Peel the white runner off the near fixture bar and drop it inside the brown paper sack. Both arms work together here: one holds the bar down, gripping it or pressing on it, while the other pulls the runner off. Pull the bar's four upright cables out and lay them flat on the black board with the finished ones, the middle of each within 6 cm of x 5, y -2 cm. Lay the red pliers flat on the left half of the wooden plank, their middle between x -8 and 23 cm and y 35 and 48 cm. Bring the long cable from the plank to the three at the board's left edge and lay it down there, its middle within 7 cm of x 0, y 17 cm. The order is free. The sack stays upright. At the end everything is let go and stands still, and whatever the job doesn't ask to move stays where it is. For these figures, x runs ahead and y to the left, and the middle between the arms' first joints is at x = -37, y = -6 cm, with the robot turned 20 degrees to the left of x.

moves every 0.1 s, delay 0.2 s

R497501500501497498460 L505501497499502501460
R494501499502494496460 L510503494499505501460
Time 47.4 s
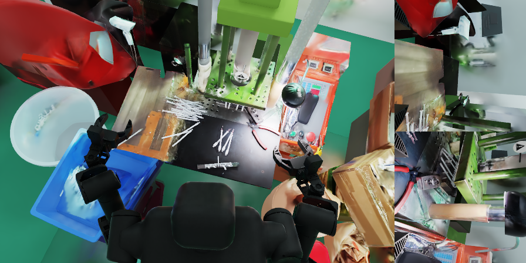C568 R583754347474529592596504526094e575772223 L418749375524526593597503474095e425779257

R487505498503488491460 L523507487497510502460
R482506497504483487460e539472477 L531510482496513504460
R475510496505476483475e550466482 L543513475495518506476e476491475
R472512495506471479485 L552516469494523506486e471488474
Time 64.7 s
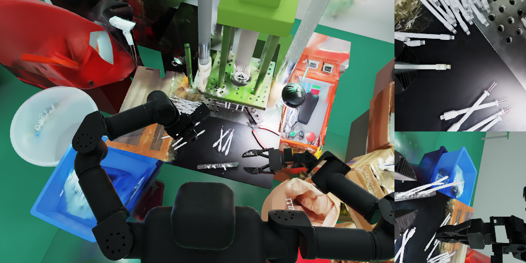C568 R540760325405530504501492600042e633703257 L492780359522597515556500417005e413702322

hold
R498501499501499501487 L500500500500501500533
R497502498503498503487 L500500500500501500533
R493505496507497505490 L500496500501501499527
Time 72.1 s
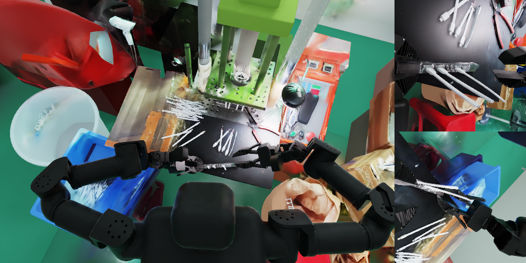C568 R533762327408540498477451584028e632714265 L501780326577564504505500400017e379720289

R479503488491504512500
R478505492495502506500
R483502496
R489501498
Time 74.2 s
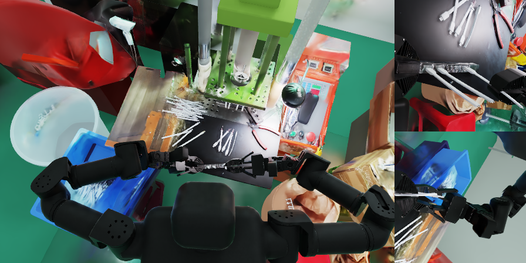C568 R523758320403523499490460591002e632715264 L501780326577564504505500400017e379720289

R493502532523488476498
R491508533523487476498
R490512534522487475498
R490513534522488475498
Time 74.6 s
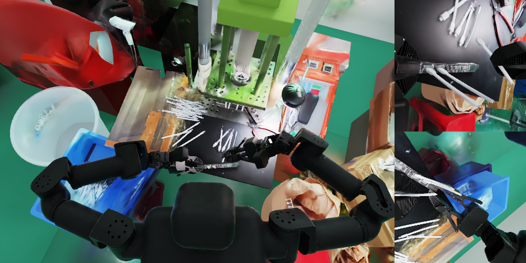C568 R522758330418557494458447574002e630717272 L501780326577564504505500400017e379720289

R489514533522487476498e467523544
R490516530521487476498e465519541
R489516529520488477498
R492518523516490480498
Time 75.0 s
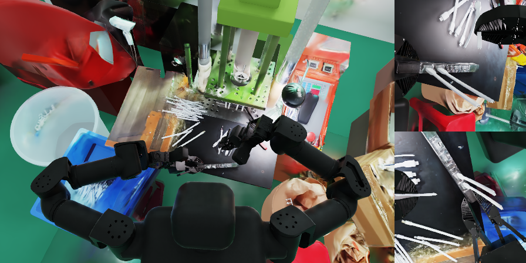C568 R520767346452588505422454542002e618727292 L501780326577564504505500400017e379720289

R493521516512492484498
R496521509507495490498
R497519502504497495498
R500514501502498498498
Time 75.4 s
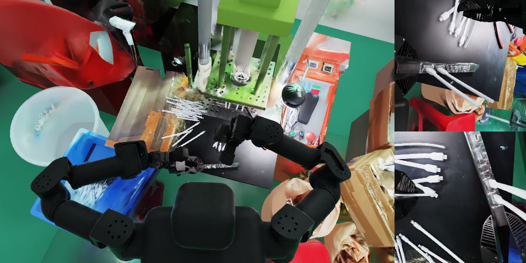C568 R518773355475595520408470524002e608730304 L501780326577564504505500400017e379720289

R499511497
R500506499
R500503499
hold
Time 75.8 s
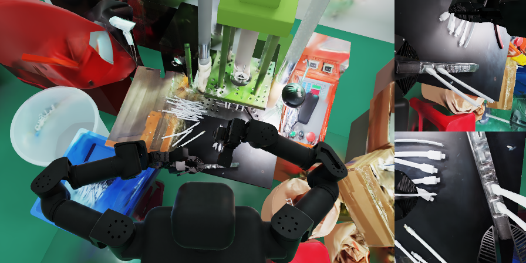C568 R517779356478595523406474520002e606732304 L501780326577564504505500400017e379720289

hold
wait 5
R500500499500500499527
R500500499500500499527
R499493500499501502521
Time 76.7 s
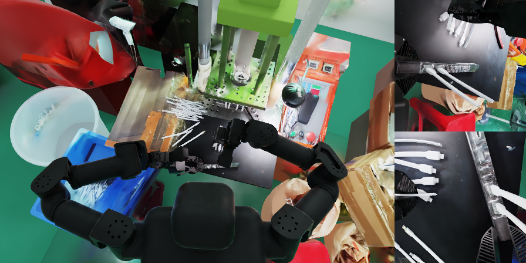C568 R517779356478595522406474520002e606732304 L501780326577564504505500400017e379720289

R500487500497502504508
R502481496493505509500
R503478492489508513500
R506481485485511517500
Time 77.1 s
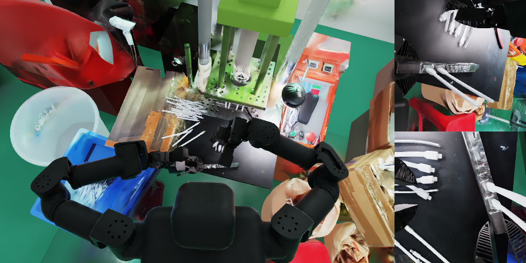C568 R517778354476595520406472522027e607731304 L501780326577564504505500400017e379720289

R506485480482512521500
R509490476480513523500
R509492474479514523500
R510494473478514523500
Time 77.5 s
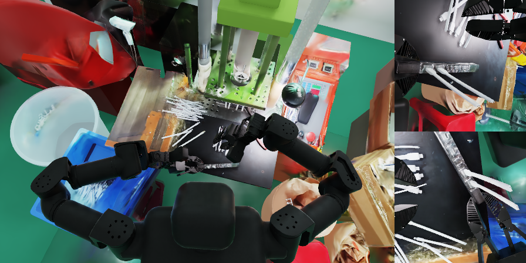C568 R518769347449586503424453545028e616730293 L501780326577564504505500400017e379720289

R510494472478513523500
R510495472478513523500
R510496472478513523500
R506498473479513522500
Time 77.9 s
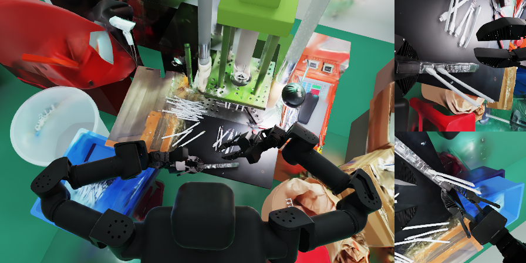C568 R520765335420560493455448573028e626726277 L501780326577564504505500400017e379720289

R501500473479512521500
R492503476483508517500
R485505480487506512500
R481504487492504508500
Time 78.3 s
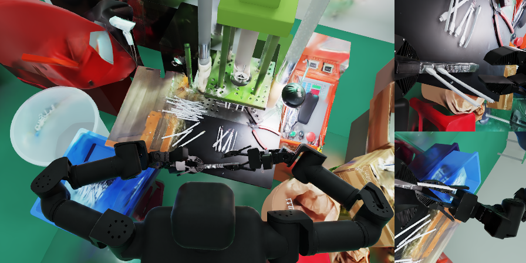C568 R521762326404528497486461591028e630722267 L501780326577564504505500400017e379720289

R480504491496501504500
R485503496
R491501497e497511499
R496500499e498507497
